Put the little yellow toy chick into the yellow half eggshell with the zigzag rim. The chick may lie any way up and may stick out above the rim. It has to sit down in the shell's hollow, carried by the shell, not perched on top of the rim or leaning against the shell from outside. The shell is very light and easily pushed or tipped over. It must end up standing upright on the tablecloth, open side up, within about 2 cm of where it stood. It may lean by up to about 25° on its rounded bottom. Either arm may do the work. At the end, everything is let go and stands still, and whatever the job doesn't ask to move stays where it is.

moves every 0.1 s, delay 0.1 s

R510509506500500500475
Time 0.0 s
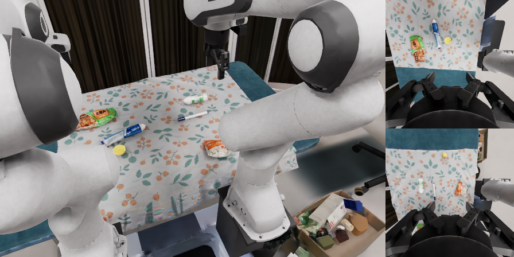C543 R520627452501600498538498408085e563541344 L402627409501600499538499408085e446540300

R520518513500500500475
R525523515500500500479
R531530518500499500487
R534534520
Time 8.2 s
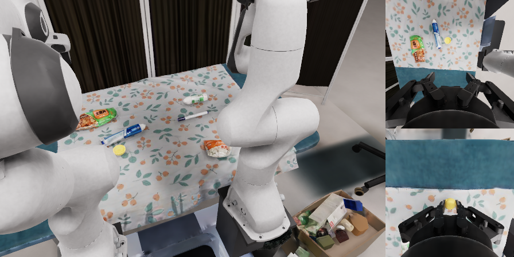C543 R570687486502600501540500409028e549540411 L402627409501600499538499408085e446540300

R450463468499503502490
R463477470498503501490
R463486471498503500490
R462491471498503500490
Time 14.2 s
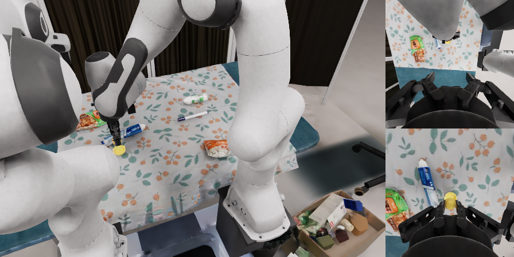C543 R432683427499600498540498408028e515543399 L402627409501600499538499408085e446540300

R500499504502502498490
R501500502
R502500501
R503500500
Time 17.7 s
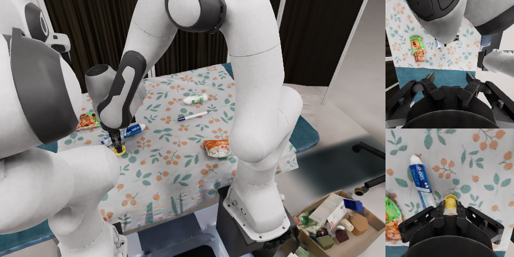C543 R432692427500600500538500408028e509548403 L402627409501600499538499408085e446540300

R501497500500500500522
R501496500500500500514
R501485500500500500506
R501474500
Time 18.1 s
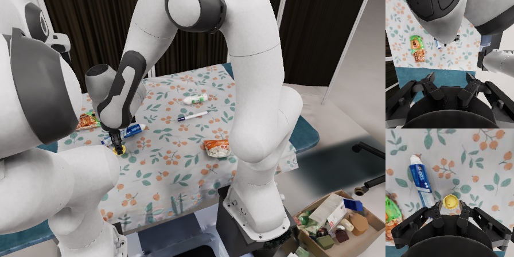C543 R431692427500600500538500408050e509547402 L402627409501600499538499408085e446540300

R501457500
R503444498
R506440497
R507441496
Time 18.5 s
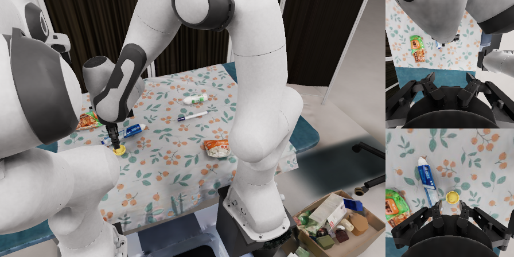C543 R430684428499600501537501407050e513544399 L402627409501600499538499408085e446540300

R509458496
R509475495
R510489495498499498500
R510496495498499497500
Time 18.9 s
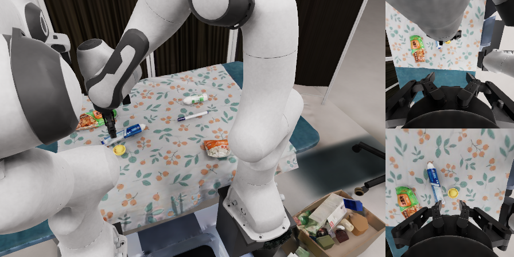C543 R429672428498600502537502407050e519540394 L402627409501600499538499408085e446540300

R510498495498499497500
R509497495498498498500
R507497495
R505496497
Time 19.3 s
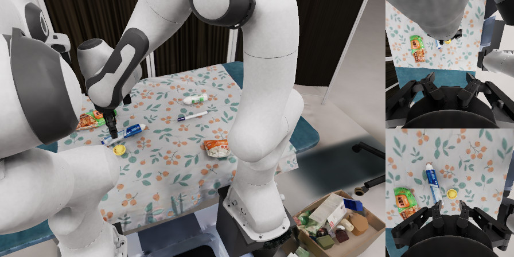C543 R431672427499600500538501407050e520540394 L402627409501600499538499408085e446540300

R504496498
R502497499
hold
hold
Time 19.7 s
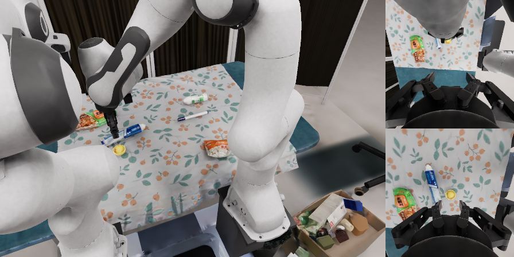C543 R432671427500600500538500408050e521539393 L402627409501600499538499408085e446540300

hold
hold
hold
hold
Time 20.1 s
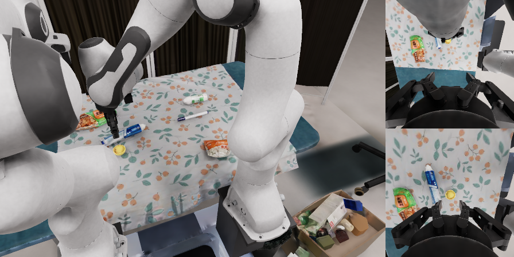C543 R432671427500600500538500408050e521539393 L402627409501600499538499408085e446540300

hold
hold
hold
hold
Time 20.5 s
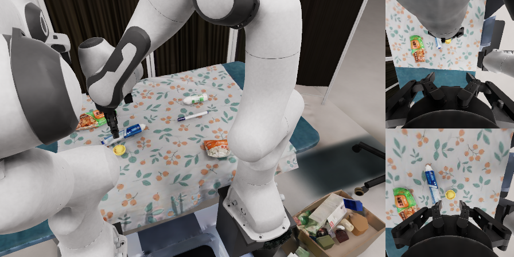C543 R432671427500600500538500408050e521539393 L402627409501600499538499408085e446540300

hold
hold
hold
hold
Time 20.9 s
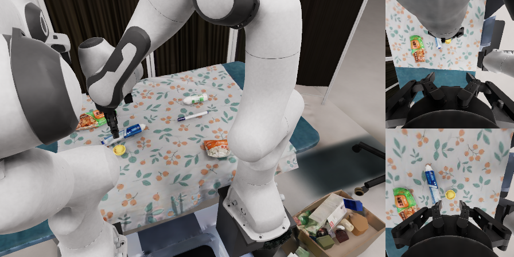C543 R432671427500600500538500408050e521539393 L402627409501600499538499408085e446540300

done
